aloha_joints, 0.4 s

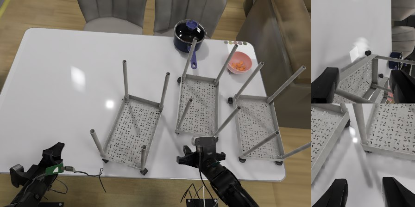R joints 29 55 -33 -19 25 38, 242 -177 173, 64 22 -73, 21 -97 -11, 33. L joints 7 27 -20 -27 36 -56, 187 258 187, 85 -11 -51, 49 -19 85, 52. Camera -3 -2 919, 48 -4 -88, 5 -100 8
[0.124, 0.470, -0.352, -0.474, 0.637, -0.975, 0.56, 0.499, 0.960, -0.580, -0.325, 0.438, 0.670, 0.35]

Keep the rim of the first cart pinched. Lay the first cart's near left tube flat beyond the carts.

[0.172, 0.576, -0.480, -0.628, 0.797, -1.187, 0.55, 0.610, 1.199, -0.781, -0.417, 0.573, 0.882, 0.35]
